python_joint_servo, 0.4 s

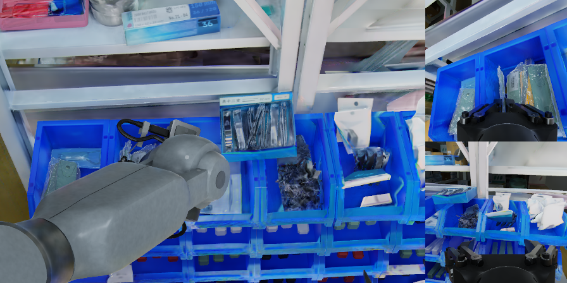R joints -81 64 25 119 23 -21 10, 531 -224 84, 95 12 -27, 13 -99 3, 89. L joints -34 -82 103 -56 -139 32 -52, 729 175 48, 53 38 -76, -5 -88 -47, 7. Camera 138 56 968, 58 -2 -81, -4 -100 0
right.servo_j([-1.409, 1.117, 0.444, 2.075, 0.407, -0.364, 0.179])
right.gripper.move(0.089)
left.servo_j([-0.588, -1.428, 1.794, -0.977, -2.428, 0.560, -0.910])
left.gripper.move(0.007)

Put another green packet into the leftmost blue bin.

left.servo_j([-0.674, -1.416, 1.776, -1.033, -2.482, 0.609, -0.952])
left.gripper.move(0.000)
